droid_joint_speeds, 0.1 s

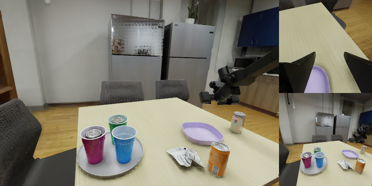R joints -26 121 88 -11 0 0, 512 -248 148, 65 -32 -69, -44 -90 1, 62. Camera 19 425 393, 88 -39 -26, -40 -92 3

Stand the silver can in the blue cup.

[-0.62, -0.12, -0.27, 0.14, 0.00, 0.00, 0.28]
